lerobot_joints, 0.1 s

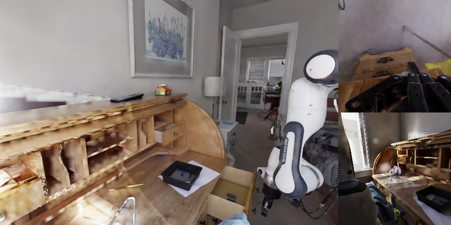R joints -22 34 6 -153 -2 194 -22, 383 -86 -91, 12 2 -99, -14 99 0, 0. Camera 165 670 537, 75 -63 -21, -64 -77 -1
{"j1.pos": -21.6, "j2.pos": 33.7, "j3.pos": 5.6, "j4.pos": -153.5, "j5.pos": -2.1, "j6.pos": 194.2, "j7.pos": -22.0, "grip.pos": 0}

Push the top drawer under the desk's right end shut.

{"j1.pos": -17.3, "j2.pos": 37.7, "j3.pos": 4.4, "j4.pos": -146.2, "j5.pos": 0.5, "j6.pos": 193.3, "j7.pos": -20.5, "grip.pos": 0}
